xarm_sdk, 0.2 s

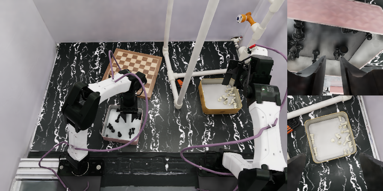R 294 -356 276, 78 -20 -59, -23 -97 3, 92. L 217 101 57, -13 5 -99, 1 -100 -5, 24. Camera -188 22 969, 51 1 -86, 1 -100 -1
right.set_servo_cartesian([294.3, -356.4, 276.3, 177.2, -53.9, -11.0])
right.set_gripper_position(846)
left.set_servo_cartesian([216.7, 101.3, 57.1, -176.9, 7.4, 1.1])
left.set_gripper_position(221)

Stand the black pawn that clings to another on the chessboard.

right.set_servo_cartesian([294.4, -356.1, 276.5, 177.3, -53.9, -11.0])
left.set_servo_cartesian([212.1, 96.3, 40.4, -178.8, 5.0, 1.0])
left.set_gripper_position(224)
